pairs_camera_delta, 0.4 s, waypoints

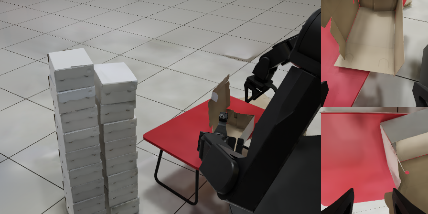R 352 -33 1585, -29 80 53, -67 23 -71, 45. L 215 133 1398, 31 13 94, 93 15 -33, 99. Camera 871, -1 -87 -49

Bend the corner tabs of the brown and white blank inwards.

R: position x=-17 y=+10 z=-16 rotation rx=+5.1 ry=-6.7 rz=-3.8 grip=+1 | L: position x=-4 y=+1 z=-1 rotation rx=-0.2 ry=-0.5 rz=+0.1 grip=+1
